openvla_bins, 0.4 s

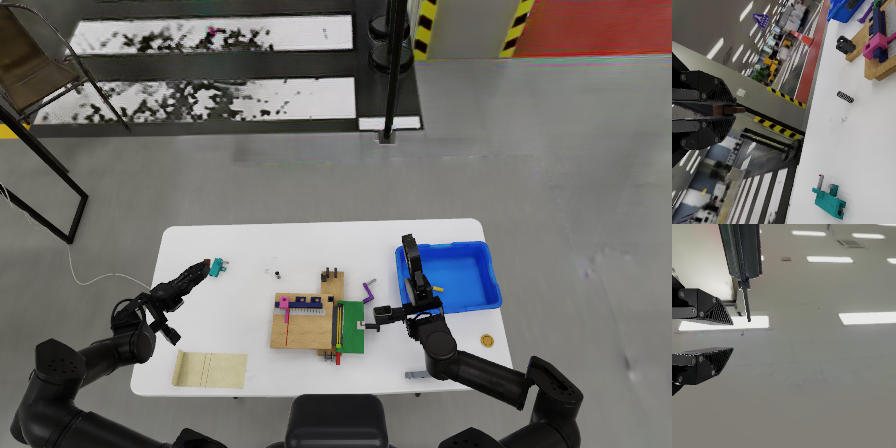R 176 42 985, -24 -92 -31, 5 31 -95, 27. L -390 128 1200, 55 -54 64, -81 -14 58, 13. Camera 1339, -2 -49 -87

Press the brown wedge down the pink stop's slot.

92 162 119 176 188 84 64 212 145 115 143 155 180 0
